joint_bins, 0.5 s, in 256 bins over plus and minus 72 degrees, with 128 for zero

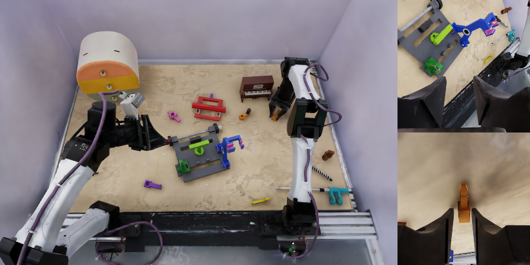R joints -4 152 141 -85 0 29, 450 -324 16, -12 1 -99, -55 -83 6, 25. L joints -17 53 54 -37 34 -23, 211 127 252, 47 -73 -50, -40 -67 62, 38. Camera -162 13 966, 49 -1 -87, -1 -100 0

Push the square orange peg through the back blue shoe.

128 118 124 123 126 123 0 128 128 128 128 128 128 109
